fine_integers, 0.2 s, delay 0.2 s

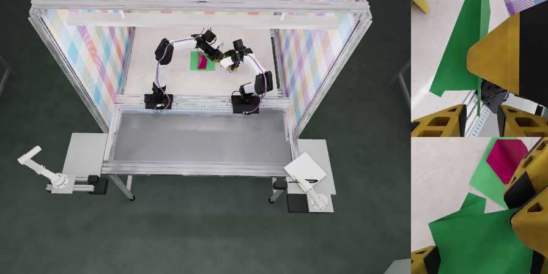R 211 -172 175, 42 44 -79, 65 46 60, 71. L 200 -126 194, -20 -74 -64, -46 -51 73, 28. Camera -1155 -36 1700, 45 0 -89, 2 -100 0
21081,-17234,17491,12401,25160,9139,7128,19951,-12645,19411,21740,-6541,316,2772

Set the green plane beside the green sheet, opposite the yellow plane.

21076,-17225,17486,12402,25162,9142,6968,19796,-13409,18174,21739,-6508,303,2756
